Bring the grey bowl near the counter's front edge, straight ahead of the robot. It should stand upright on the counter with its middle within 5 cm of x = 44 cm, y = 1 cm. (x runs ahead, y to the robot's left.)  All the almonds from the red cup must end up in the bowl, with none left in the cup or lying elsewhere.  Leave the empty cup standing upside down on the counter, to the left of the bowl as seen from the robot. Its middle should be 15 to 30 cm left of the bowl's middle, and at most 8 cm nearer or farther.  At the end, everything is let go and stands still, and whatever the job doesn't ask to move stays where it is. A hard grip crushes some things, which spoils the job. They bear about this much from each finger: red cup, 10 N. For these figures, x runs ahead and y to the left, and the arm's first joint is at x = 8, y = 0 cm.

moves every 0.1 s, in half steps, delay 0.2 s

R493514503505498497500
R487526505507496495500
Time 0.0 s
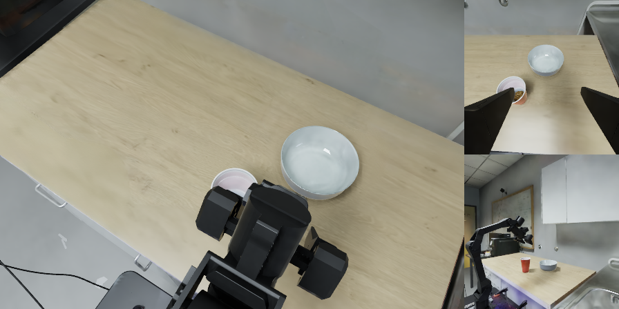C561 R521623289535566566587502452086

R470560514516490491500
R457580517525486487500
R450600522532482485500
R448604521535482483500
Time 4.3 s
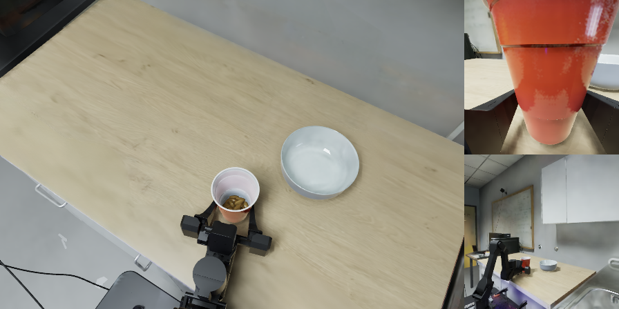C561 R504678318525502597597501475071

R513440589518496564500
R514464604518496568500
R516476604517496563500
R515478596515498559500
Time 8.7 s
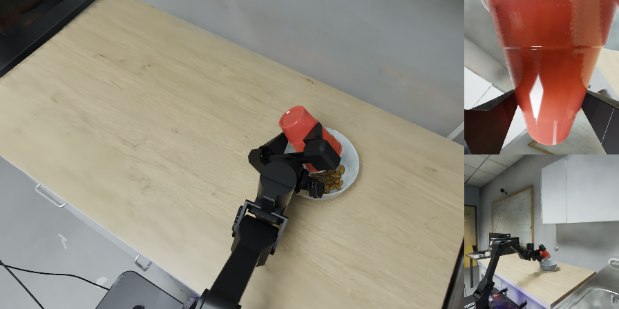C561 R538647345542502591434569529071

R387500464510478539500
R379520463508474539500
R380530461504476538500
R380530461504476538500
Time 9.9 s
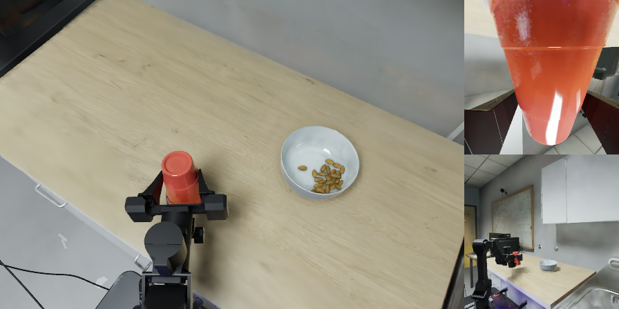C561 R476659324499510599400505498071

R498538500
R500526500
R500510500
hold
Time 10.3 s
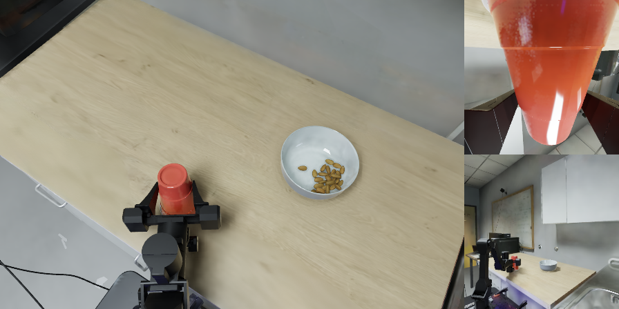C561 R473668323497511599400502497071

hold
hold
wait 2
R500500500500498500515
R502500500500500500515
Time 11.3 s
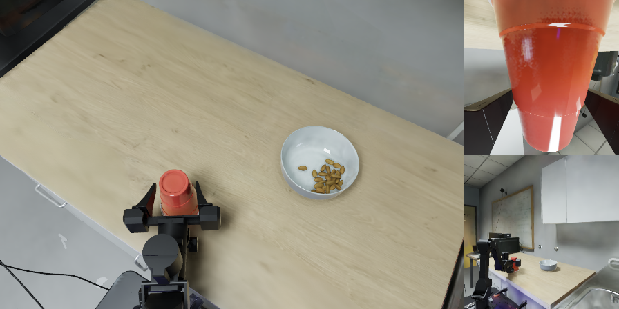C561 R473669323497511599400502497085

hold
R500482498498500500500
R501468496494500501500
R502426492486500499500
R503394488478500499500
R543402501468508497491
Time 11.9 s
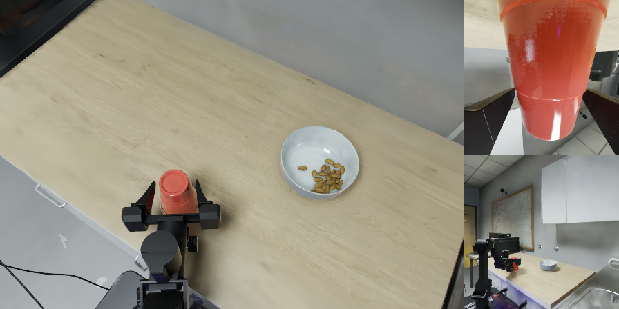C561 R473664323497513599400502497085

R581432514461516493491
R611482527463520492488
R617520535465520492494
R622542542466522494484
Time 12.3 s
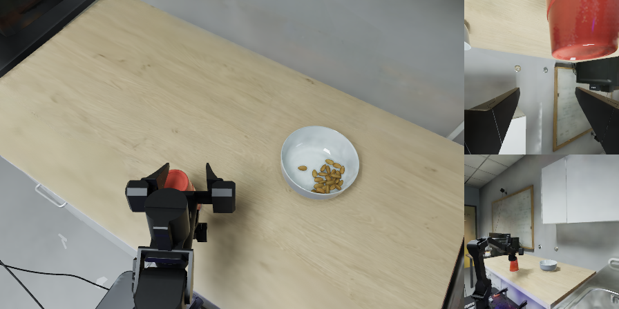C561 R484649324505536593400504503072

R622538540468522497500
R618538539470520497485
R617536537471518500500
R596530530475514501488
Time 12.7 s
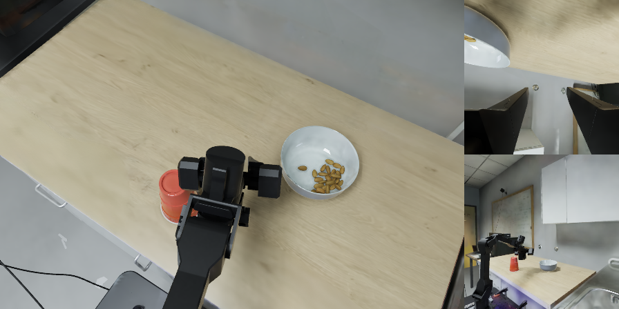C561 R508656332519556581402510516052

R578524526479512501500
R552514516485508501493
R533508509492506500500
R515504505
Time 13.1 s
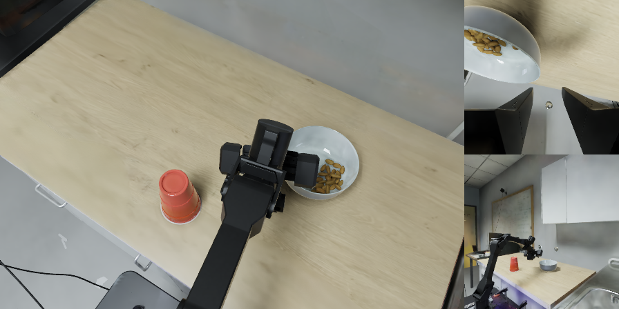C561 R526663338526569568404513524040

R503500503
hold
hold
hold
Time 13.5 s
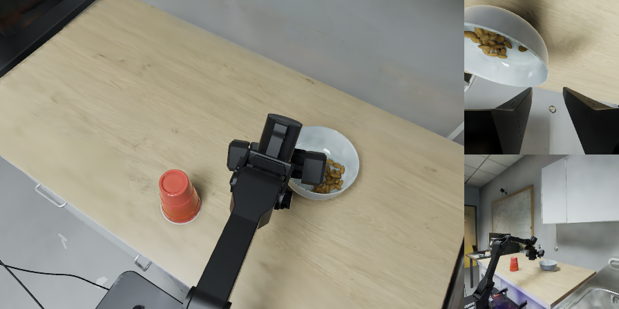C561 R529664339527571565404513525039

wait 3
R505508507
R505514515
R509534531
R515546540
R516548538502500500489
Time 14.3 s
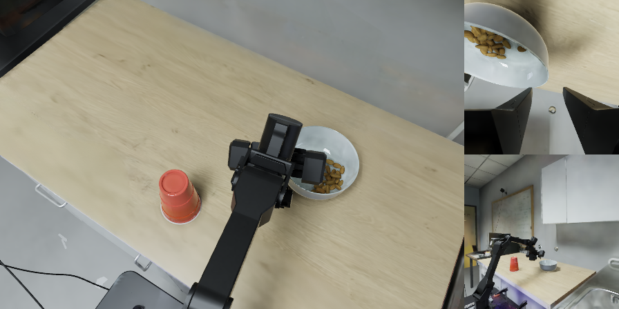C561 R530666341527571566404513525039

R510544529500498500489
R506530518500498500493
R504520511
R503508505502500500471
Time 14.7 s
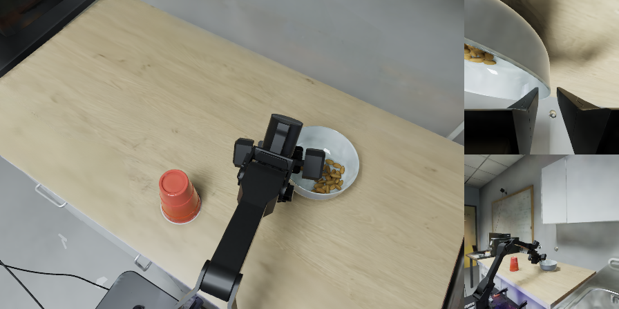C561 R532675347527571566404514525026

R502504500500502500478
R500502502500500500488
hold
hold
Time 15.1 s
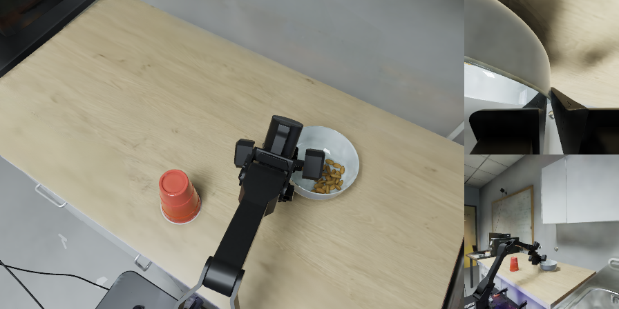C561 R532677348527570566404514524003

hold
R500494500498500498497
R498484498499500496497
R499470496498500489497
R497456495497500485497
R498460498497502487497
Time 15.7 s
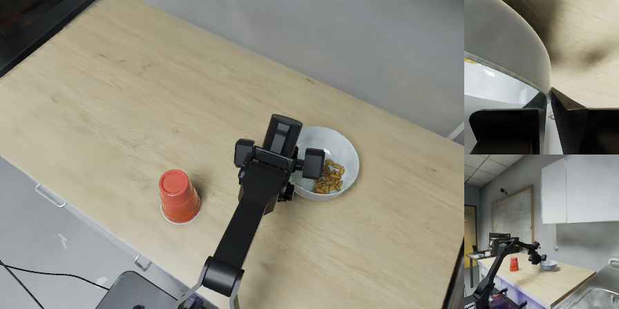C561 R532676348528571565404516524003

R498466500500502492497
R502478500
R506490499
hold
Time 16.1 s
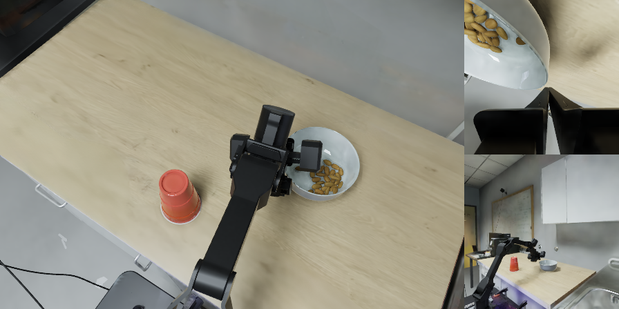C561 R531669348533569564406523524000

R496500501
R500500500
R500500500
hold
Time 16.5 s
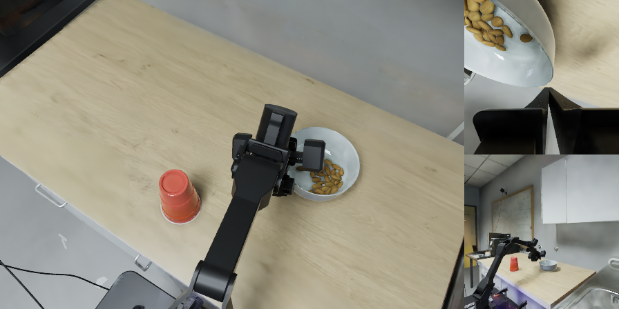C561 R532669347534569564406523525000

hold
R500498500500500500528
R500500500500500500528
R500500500500500500522
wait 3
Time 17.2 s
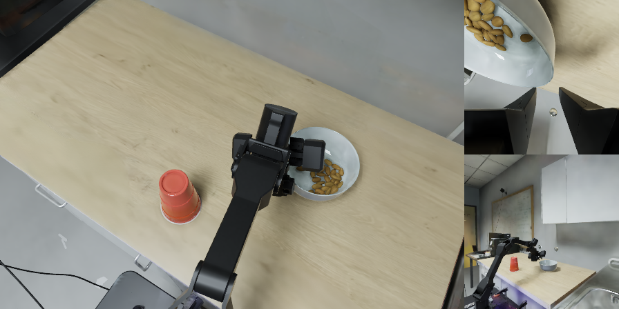C561 R532669347534569564406523525028

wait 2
R500510498496500507500
R501524494491498514500
R501540494488498518500
R499550494485498519500
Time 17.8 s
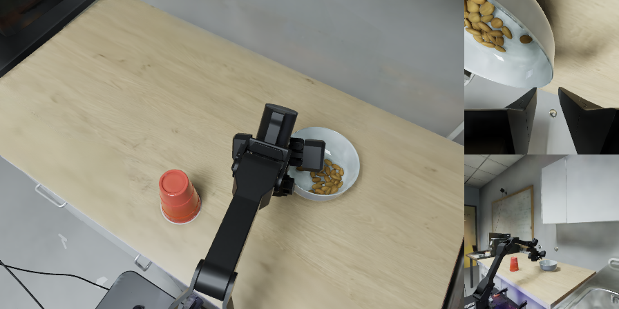C561 R532670347532571563405522524027

R500542498491498512500
R500524502
R500510502500500500472
R502506500500502500472
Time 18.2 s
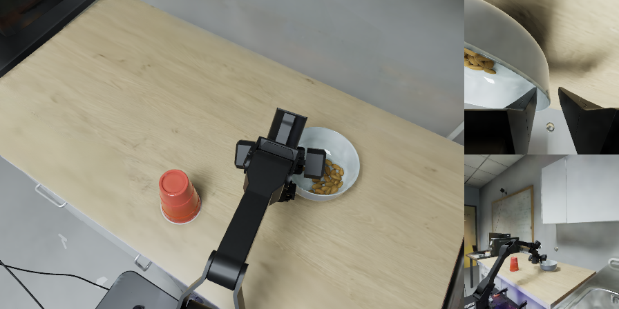C561 R532678346523579557403513521027

R500502500500500500486
hold
hold
hold
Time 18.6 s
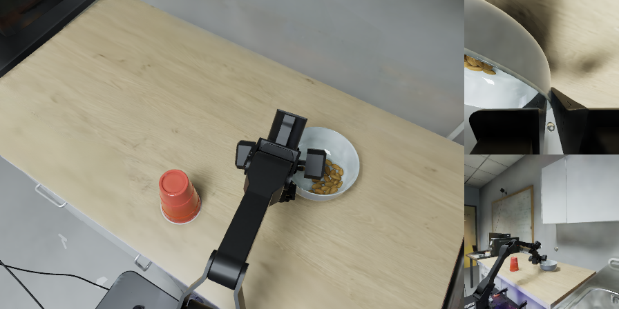C561 R532679346524578558403514522003

R500494498498500498497
R498486500
R498472498500502492497
R499456496499502487497
R500456498499500487497
R502462498500500490496
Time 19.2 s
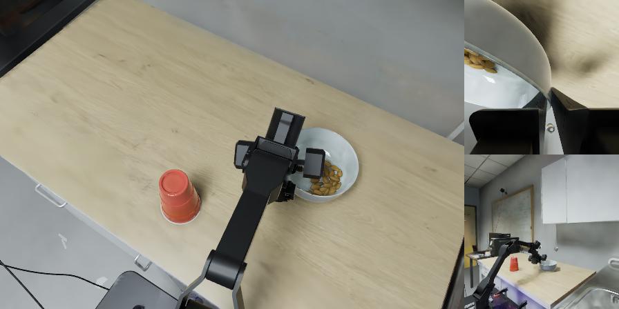C561 R532677345526579556404516522003

R500476500
R502484500
R502486502
R500490502
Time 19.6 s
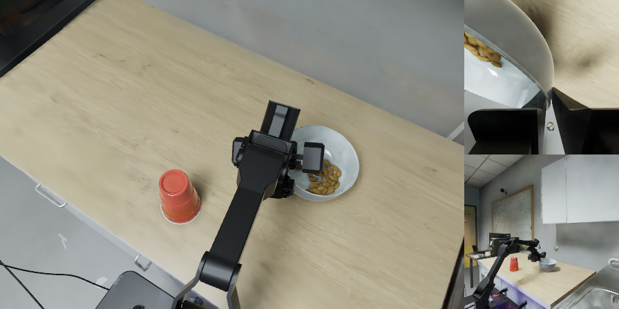C561 R531673345529579554405521521004

R502488502
R502494500
R502494500
hold
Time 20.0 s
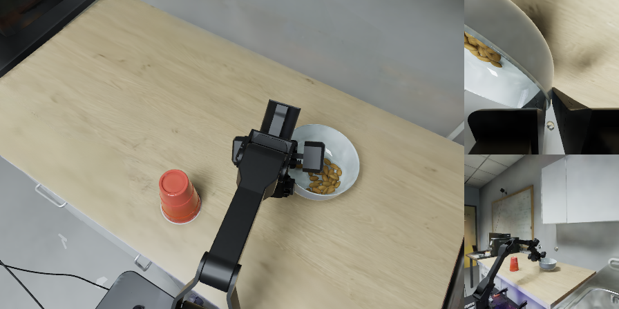C561 R532672345530578555405521521004

hold
hold
hold
hold
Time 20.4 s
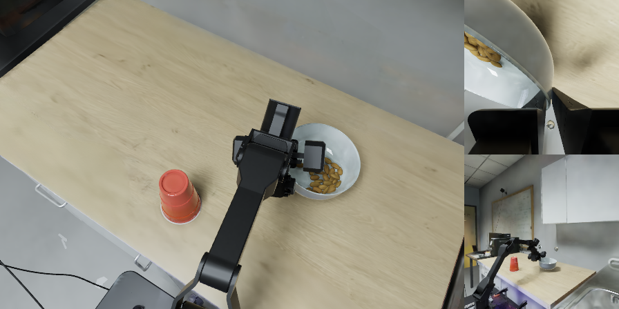C561 R532672345530578555405522521004

hold
R492502490
R486502478
R468504452500496500496
R454508430498494500496
R441508407498494500496
R435510397498492500496
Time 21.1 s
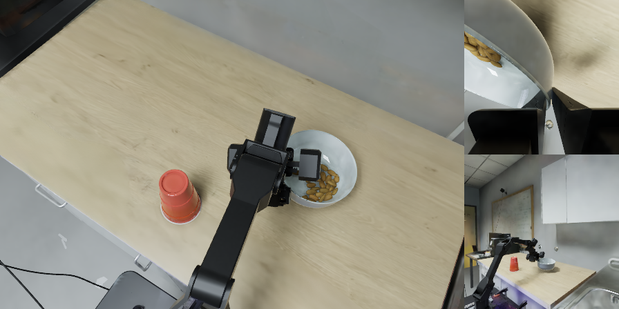C561 R528672338530578556405522520004

R432510392498492500496
R432510394498492500496
R434510395500494500496
R434510395498494502496
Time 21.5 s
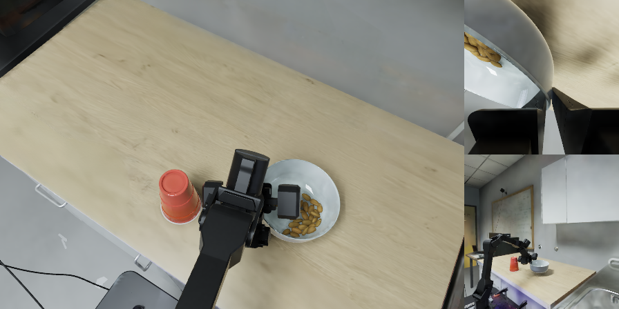C561 R515672318527578557404523515004

R443514405497494503496
R449520417499494504496
R463532445500496510496
R477542466501498515496
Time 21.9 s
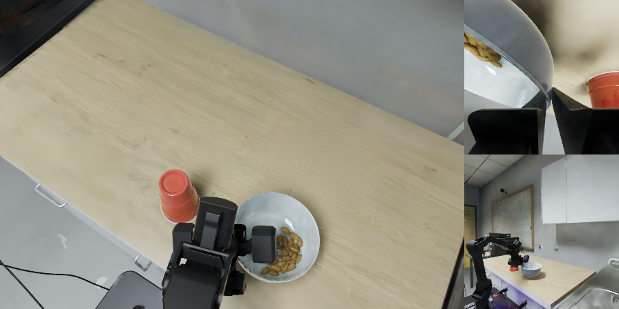C561 R503673298524578558403522510004

R491536486501500513496
R497528495500500508496
R498516498
R498510498
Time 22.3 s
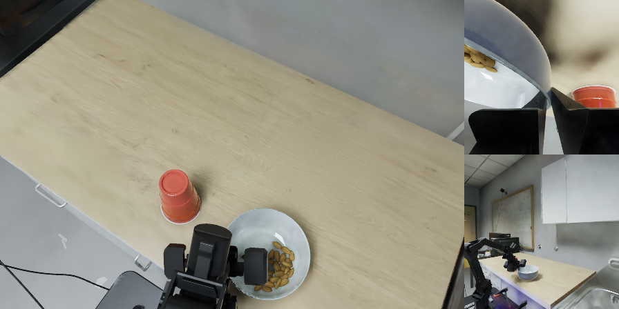C561 R499678292518578560402515509003

R498508498
R498506500
R498506498
R498508498
R498504500
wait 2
R500502498500500502527
R500502498500500502527
R500504500498500500522
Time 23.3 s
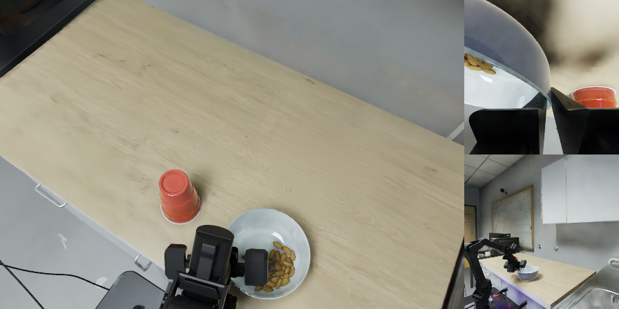C561 R499679292517578560401514509005

hold
hold
hold
hold
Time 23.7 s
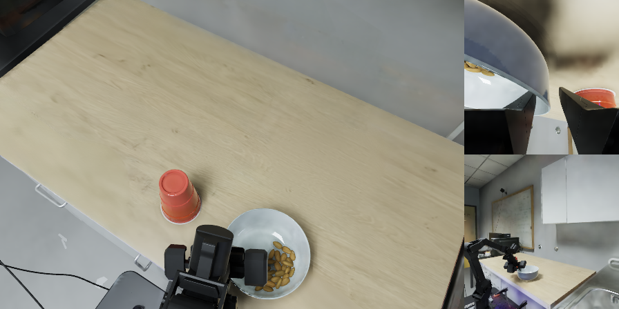C561 R499680292516579559401514509029

hold
R499482496
R497462493
R494424482500500500505
R492396474500500500505
R491396469502500500511
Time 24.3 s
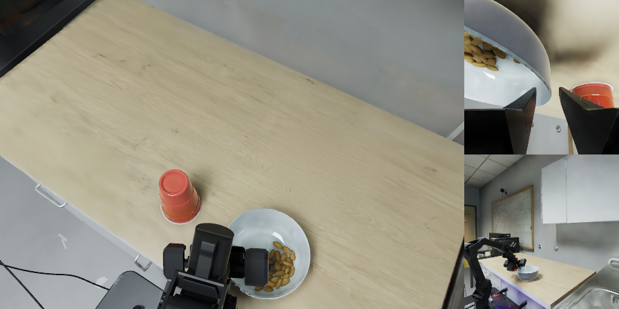C561 R498674291516579559401514509030

R493414470500500500507
R495444478500500500507
R497464485
R497484493
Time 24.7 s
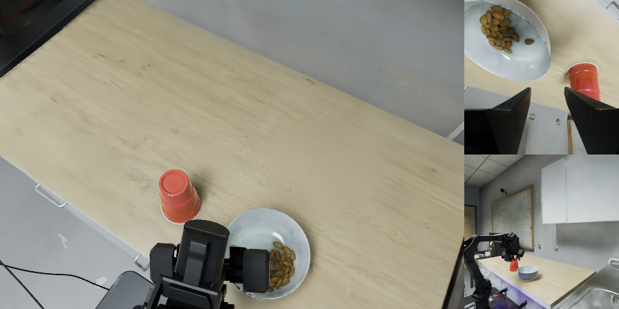C561 R497656286517579559401514509043

R498494500
hold
hold
hold
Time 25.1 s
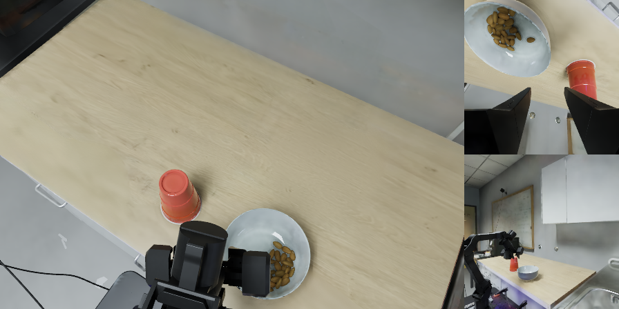C561 R497652284517579559401514509043

hold
hold
hold
hold
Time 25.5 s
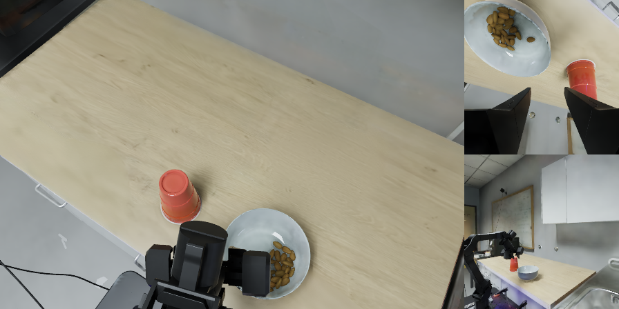C561 R497652284517579559401514509043

hold
hold
hold
hold
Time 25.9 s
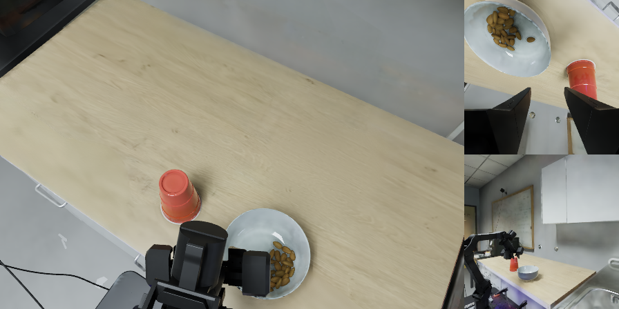C561 R497652284517579559401514509043

hold
hold
hold
hold
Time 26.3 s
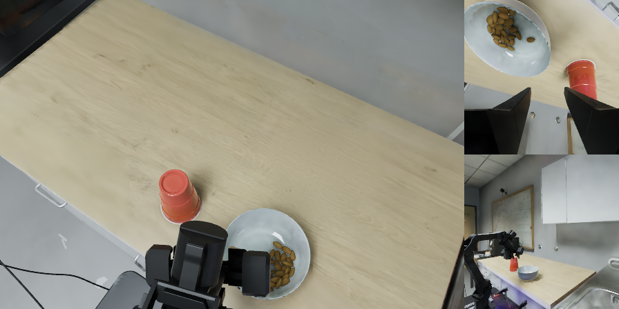C561 R497652284517579559401514509043

done
